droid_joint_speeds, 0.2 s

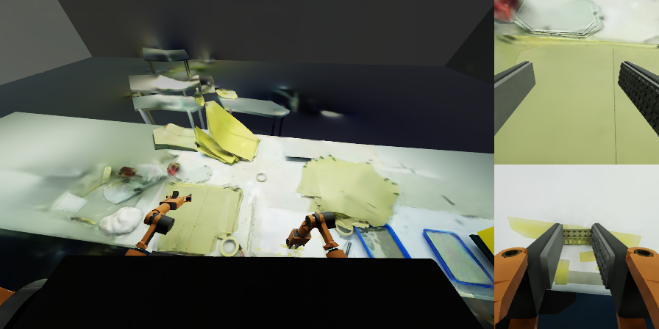R joints 105 -87 -101 -78 6 92 11, 312 -243 47, 1 0 -100, 0 -100 0, 27. L joints -81 -89 104 -101 16 45 -19, 559 387 163, 74 0 -67, -1 -100 -1, 73. Torso joints 90. Base. Camera 54 -1 969, 69 1 -73, 1 -100 -1

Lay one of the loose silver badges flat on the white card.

[0.00, 0.00, -0.01, 0.04, 0.01, -0.05, -0.02, 0.40, 0.00, 0.00, 0.00, 0.00, 0.00, 0.00, 0.00, 0.00, 0.000, 0.000, 0.000, 0.00]
